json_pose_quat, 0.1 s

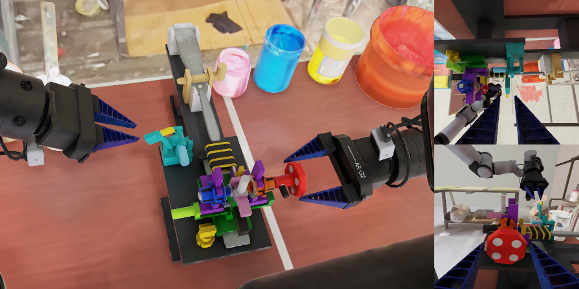R 306 -110 239, -1 100 2, 100 1 5, 70. L 429 146 269, -2 -80 -60, 100 -4 1, 24. Camera 38 198 856, 49 -26 -83, -28 -95 14
{"right": {"position": [0.306, -0.110, 0.239], "rotation": [0.496, -0.479, -0.509, -0.515], "gripper": 0.070}, "left": {"position": [0.429, 0.146, 0.269], "rotation": [0.315, 0.645, 0.619, -0.320], "gripper": 0.024}}

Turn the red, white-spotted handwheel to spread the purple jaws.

{"right": {"position": [0.307, -0.111, 0.239], "rotation": [0.406, -0.394, -0.579, -0.588], "gripper": 0.071}, "left": {"rotation": [0.314, 0.644, 0.619, -0.321]}}
